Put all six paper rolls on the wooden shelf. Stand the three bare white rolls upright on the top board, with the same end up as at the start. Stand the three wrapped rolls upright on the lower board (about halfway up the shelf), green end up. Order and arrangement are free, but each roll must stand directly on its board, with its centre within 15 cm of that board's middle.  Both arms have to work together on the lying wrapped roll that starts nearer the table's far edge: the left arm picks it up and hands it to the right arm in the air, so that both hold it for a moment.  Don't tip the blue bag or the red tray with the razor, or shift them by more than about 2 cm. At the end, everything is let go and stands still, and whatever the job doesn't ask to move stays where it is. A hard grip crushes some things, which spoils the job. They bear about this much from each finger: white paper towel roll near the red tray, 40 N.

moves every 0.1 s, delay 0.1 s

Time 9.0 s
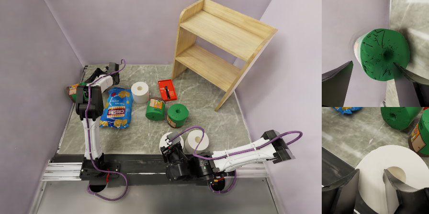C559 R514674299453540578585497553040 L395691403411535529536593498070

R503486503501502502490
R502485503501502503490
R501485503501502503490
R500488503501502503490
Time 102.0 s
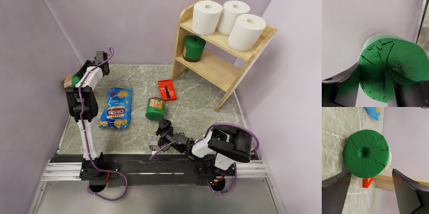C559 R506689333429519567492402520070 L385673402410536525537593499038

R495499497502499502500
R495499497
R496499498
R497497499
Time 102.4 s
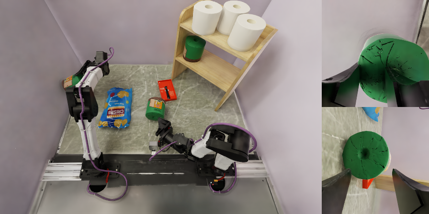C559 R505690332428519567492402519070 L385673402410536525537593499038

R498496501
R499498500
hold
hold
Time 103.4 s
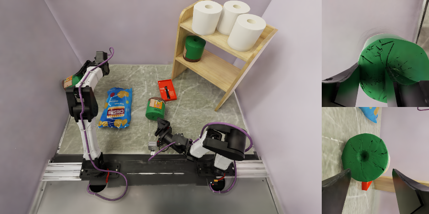C559 R503689334428517568494402517070 L385673402410536525537593499038

R488498516
R490502512
R489502512
R490502512
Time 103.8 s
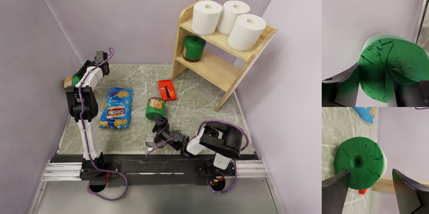C559 R500689338428515568495402517070 L385673402410536525537593499038

R491501512
R491501512
R490502511
R492502509
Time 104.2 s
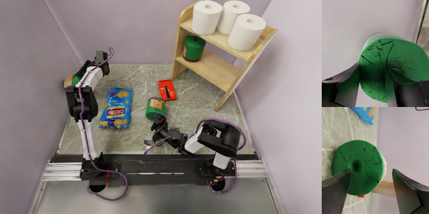C559 R499688340428515568495402517070 L385673402410536525537593499038

R494502507
R496502505
R497501505
R497500505
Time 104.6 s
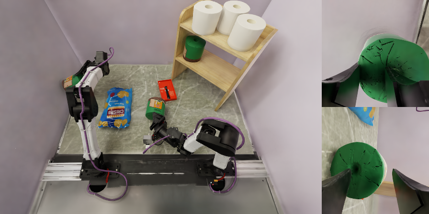C559 R498689341428516568495402517070 L385673402410536525537593499038

R497500505
R497500504
R498500502
hold
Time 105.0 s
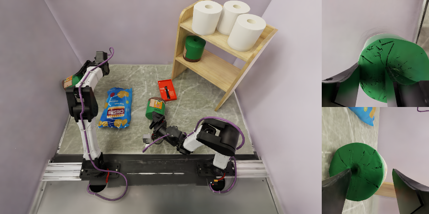C559 R497689342428517567494402518070 L385673402410536525537593499038

hold
hold
hold
R500498501
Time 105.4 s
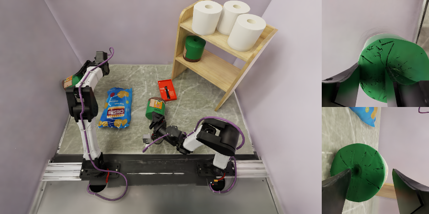C559 R497690342428518567493402518070 L385673402410536525537593499038

R500498501
R500498501
R500498500
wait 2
R499499501
R499499503500499500500
R499499505
R500500506
R500502506
R499503505
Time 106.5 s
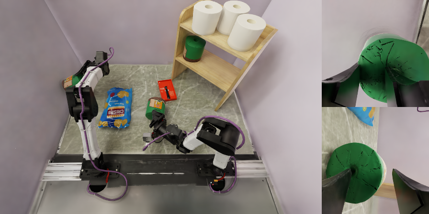C559 R497688344428516567494402518070 L385673402410536525537593499038

R499504505
R499505505
R499506505
R499508505
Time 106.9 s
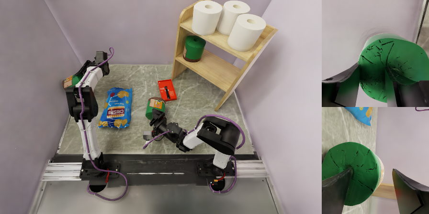C559 R498687346427515567495402517070 L385673402410536525537593499038

R498508505
R497509506499499498500
R496509506
R497508507
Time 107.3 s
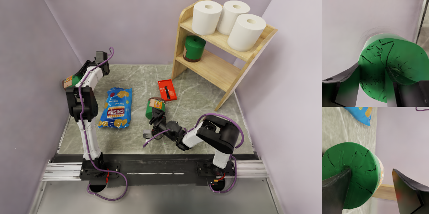C559 R497688348427516567495402517070 L385673402410536525537593499038

R497506507
R498505507
R498505508
R499506508
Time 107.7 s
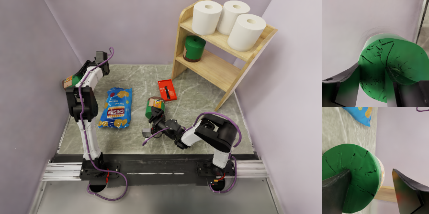C559 R496688350427515566495402517070 L385673402410536525537593499038

R501506507
R503505506499501498500
R503505504
R502505502
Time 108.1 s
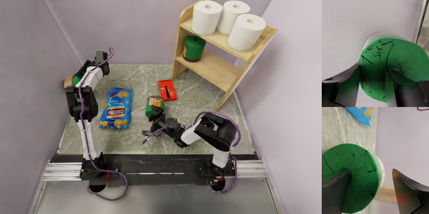C559 R496688352427516567494402518070 L385673402410536525537593499038

R501505501500501499460
R501504501500501499460
R501503501500501499460
R501502501500501500460
